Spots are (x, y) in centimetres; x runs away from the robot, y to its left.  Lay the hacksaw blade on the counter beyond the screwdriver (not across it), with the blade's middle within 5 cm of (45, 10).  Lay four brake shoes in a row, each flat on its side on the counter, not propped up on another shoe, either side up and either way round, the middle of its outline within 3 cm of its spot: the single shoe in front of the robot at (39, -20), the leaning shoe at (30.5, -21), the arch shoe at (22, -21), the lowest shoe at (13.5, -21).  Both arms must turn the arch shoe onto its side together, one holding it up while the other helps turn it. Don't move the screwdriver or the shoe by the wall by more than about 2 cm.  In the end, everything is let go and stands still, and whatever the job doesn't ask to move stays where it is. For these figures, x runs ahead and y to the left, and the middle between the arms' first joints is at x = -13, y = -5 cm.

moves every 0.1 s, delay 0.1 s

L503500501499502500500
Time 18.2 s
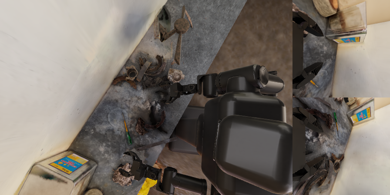C581 R515733292416554497498502600094e647670287 L452738186407527526527501596095e591697154

L506500502498505500500
L512500504495511500495e500490467
L517500505493515500495e499486458
L521501506491517500492
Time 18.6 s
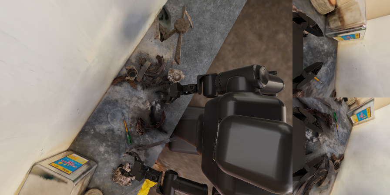C581 R515733292416554497498502600094e647670287 L456738187411529537540507591093e591695146

L522501509491517500494
L522501508491518500493
L522501508492518499495
L522501506491517499493
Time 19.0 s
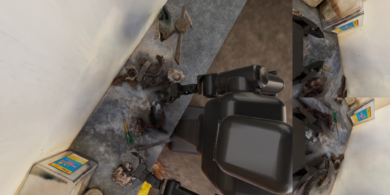C581 R515733292416554497498502600094e647670287 L465739190423535554562517577085e590689133

L521500506491517500495
L522500507492518500493
L522501507492518500495
L522501507491518500493
